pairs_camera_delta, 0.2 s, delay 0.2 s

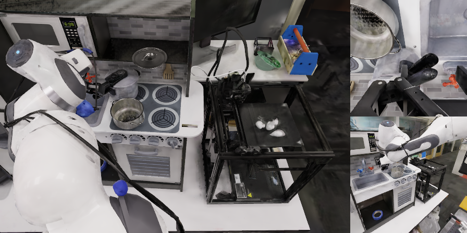R -293 -83 857, 11 16 98, -99 -11 12, 69. Camera 1249, 1 -64 -77

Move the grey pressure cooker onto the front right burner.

position x=-6 y=-25 z=+7 rotation rx=+4.6 ry=+10.9 rz=+10.6 grip=-1
